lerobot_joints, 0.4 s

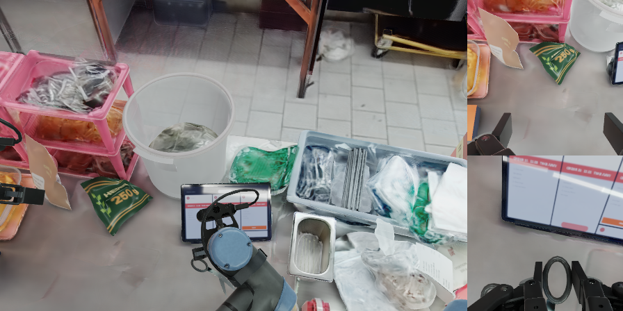R joints -35 -97 -128 -24 77 29, 452 7 113, 39 16 -91, 38 -92 0, 30. L joints -45 -54 -111 -85 71 39, 372 368 413, 46 -1 -89, 3 -100 2, 88. Camera 16 -93 1121, 58 8 -81, 14 -99 0
{"right_j1.pos": -34.8, "right_j2.pos": -96.6, "right_j3.pos": -127.8, "right_j4.pos": -24.3, "right_j5.pos": 77.1, "right_j6.pos": 29.2, "right_grip.pos": 34, "left_j1.pos": -44.7, "left_j2.pos": -54.1, "left_j3.pos": -110.8, "left_j4.pos": -85.5, "left_j5.pos": 70.7, "left_j6.pos": 39.3, "left_grip.pos": 100}

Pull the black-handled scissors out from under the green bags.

{"right_j1.pos": -32.7, "right_j2.pos": -99.3, "right_j3.pos": -129.8, "right_j4.pos": -20.4, "right_j5.pos": 76.3, "right_j6.pos": 31.2, "right_grip.pos": 13, "left_j1.pos": -44.7, "left_j2.pos": -54.1, "left_j3.pos": -110.8, "left_j4.pos": -85.5, "left_j5.pos": 70.7, "left_j6.pos": 39.3, "left_grip.pos": 100}
